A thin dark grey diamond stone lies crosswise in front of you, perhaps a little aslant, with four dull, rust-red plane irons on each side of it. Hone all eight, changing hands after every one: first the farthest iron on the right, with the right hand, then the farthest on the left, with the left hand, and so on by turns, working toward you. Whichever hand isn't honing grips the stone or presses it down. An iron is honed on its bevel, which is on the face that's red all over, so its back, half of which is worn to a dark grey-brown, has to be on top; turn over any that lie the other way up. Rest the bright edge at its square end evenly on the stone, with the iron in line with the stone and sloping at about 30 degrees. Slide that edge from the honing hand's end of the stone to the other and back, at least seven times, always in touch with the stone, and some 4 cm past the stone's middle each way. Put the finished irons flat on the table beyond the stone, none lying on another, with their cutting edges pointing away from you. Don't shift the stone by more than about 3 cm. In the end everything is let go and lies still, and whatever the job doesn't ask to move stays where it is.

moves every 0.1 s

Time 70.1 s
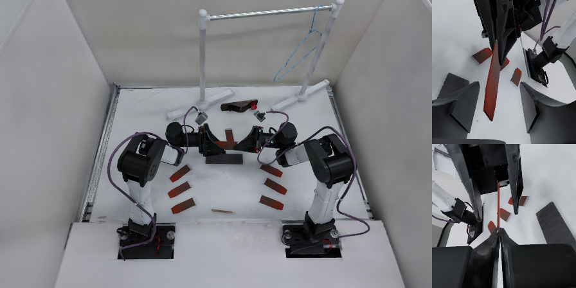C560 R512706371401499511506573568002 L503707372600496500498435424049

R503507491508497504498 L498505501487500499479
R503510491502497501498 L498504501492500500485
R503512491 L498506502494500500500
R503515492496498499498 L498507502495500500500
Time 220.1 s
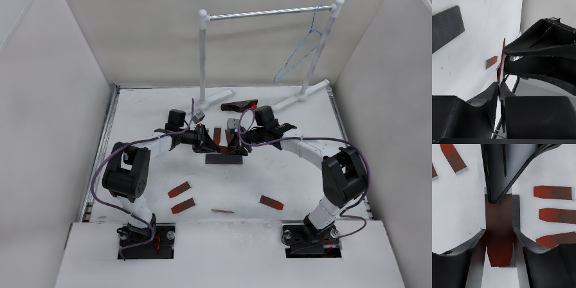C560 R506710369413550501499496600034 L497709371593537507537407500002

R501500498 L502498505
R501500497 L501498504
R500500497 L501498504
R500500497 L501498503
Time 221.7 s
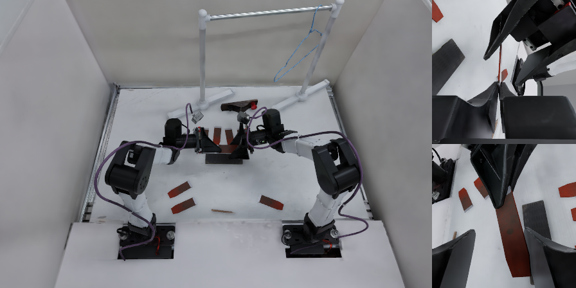C560 R506711368403523491502543590064 L498711373598515516520410461002

R505493507478505516500 L496497495524505491498
R505492508480506516500 L496497495524505491498
R505491509480506516500 L496497494524505491498
R505488509483506515488 L496498494523504492498
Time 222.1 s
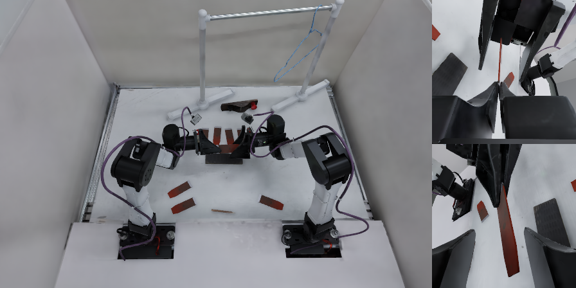C560 R506712368401508492499564577063 L498711373599503515511419443002

R505486509486506514488 L496498494521504493498
R505484508492505510471 L496497495516503495498
R505484507497504507479 L496497496510502497498
R505487507500504505484 L496499497505501499498
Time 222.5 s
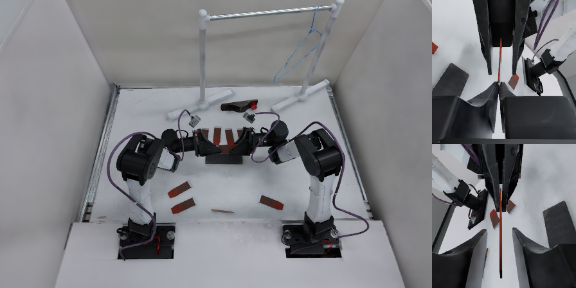C560 R506710368400499492494572569033 L499709372599495512504428431002

R505493507501504503500 L496501497
R505497508501505502500 L496504498
R505500509501505501500 L496505498
R504501508500505501500 L496505499
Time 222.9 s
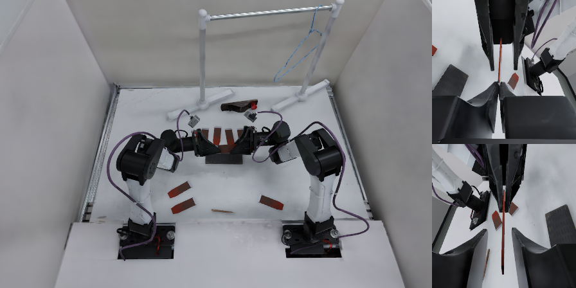C560 R507708368400497493493571570032 L498709372599494511504428430002

R503502507500504500500 L498504499
R500502504499503500500 L499503499
R500501503 L500502500
R499501502
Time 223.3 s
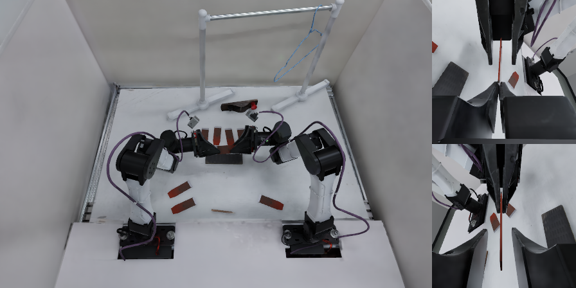C560 R508708370400497495495571570032 L498710371599495511504428431002

R500501501500501500468
R500501500500500500468
R500501499500500500479
R500498498
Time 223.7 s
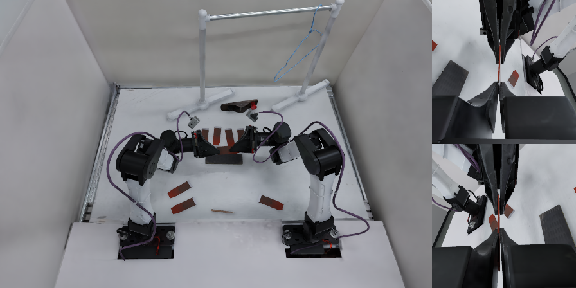C560 R508709370400497497496571570002 L498710371599495511504428431002

R500498498
R500498498
R500498498
R500499499
R500499498 L500499501501499500514
R500499498 L500499501500499500514
R500498499 L500499501500499500513
hold
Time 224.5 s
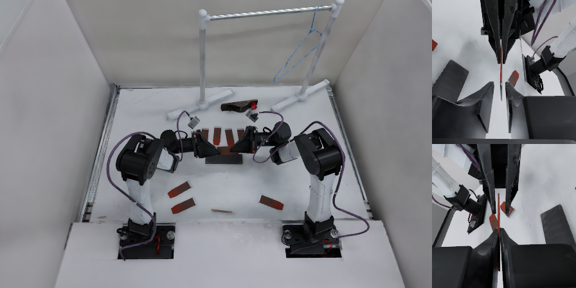C560 R508709370400497496495571570002 L497710371599496511504428431014

L500498501
L500498500
L500498500
L491498499501500499511
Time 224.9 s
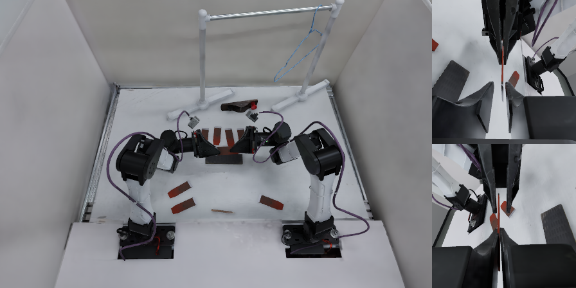C560 R508709370400497496495571570002 L497710371599496512505427431016

L482499497501500499511
R503500502495502497498 L479501497506502503500
R507501503490504493498 L481502495512506507495
R510507505484507489498 L486508494517510511494
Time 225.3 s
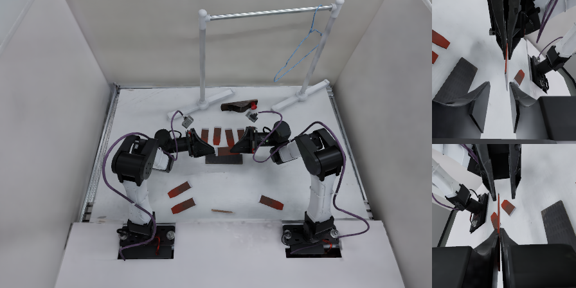C560 R508709370400500497497575566002 L492710373599498514509432427023

R512511508481509487498 L488516495521512514495
R509519510478510485498 L489526500521513515500
R506529510475510483498 L491532504521513516500
R503531510474510483498 L493534502521513516500
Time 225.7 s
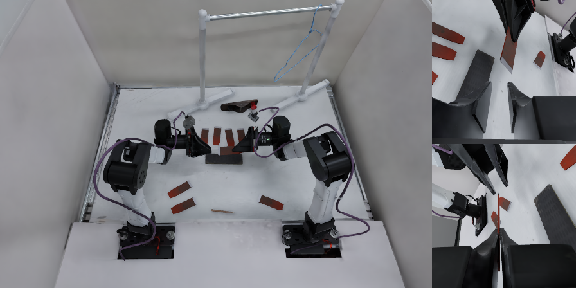C560 R511713372401512504513586549002 L489715375599511508512452413020

R501527510476510483498 L495534499521514516500
R500526508477509483498 L496533497521514515500
R500524507478509484498 L497531498520512514500
R500519504483506487498 L498528496514510511500
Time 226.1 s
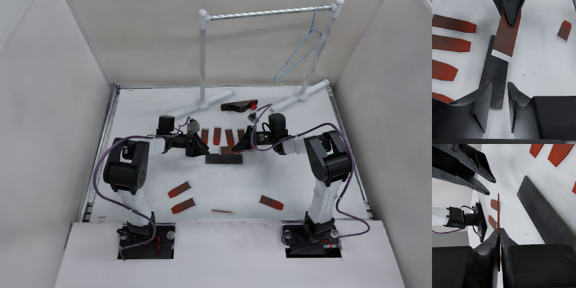C560 R511719376404527510529592528002 L487721377597524503509475404020

R500519500484505488498 L499528495510509510500
R498519498486503490498 L502525497508508508500
R497518498487503491498 L504520499508508507500
R497517497488502492498 L505517499507507506500
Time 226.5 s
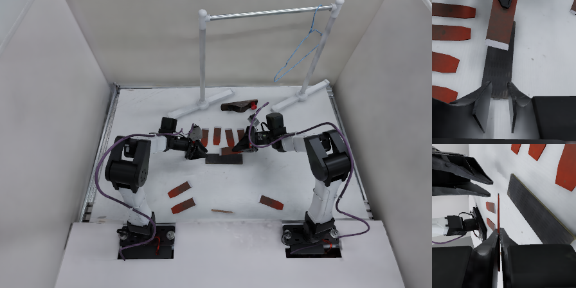C560 R511723377408537512538591516002 L486727377594534501506487401020

R497515497489502493498 L505514500505506504500
R497514497488502493498 L505514500506506504500
R497513497487502493498 L505514500507506505500
R497513497487502493498 L506514500507506505500
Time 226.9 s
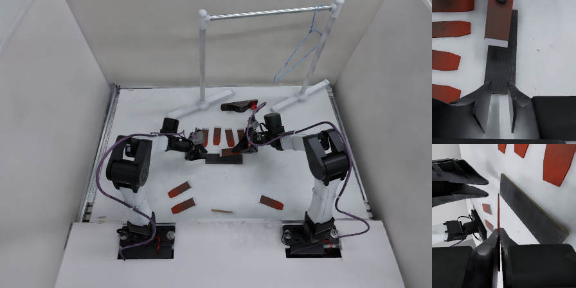C560 R511726378410543511544590507002 L485729377592539501503496400020

R497511495489501495498 L506510499504505503500
R497509494491500496498 L506507499501504501500
R497506494494500498498 L505505499498503500500
R497504496495499499498 L506504498497503499500
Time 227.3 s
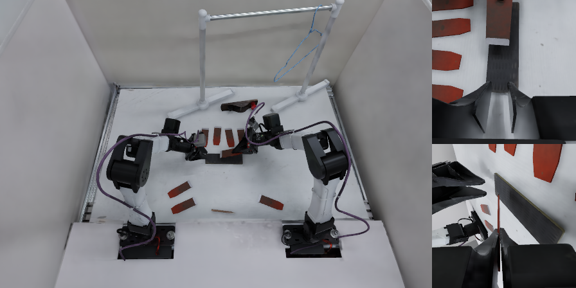C560 R512727378412547511547588501002 L485731377590543501501501400020

R496503496496499499498 L506504498497503498500
R496503496497498499498 L507503498497503498500
R497503496497498499498 L507502498497502498500
R498502497 L505500497497502498500
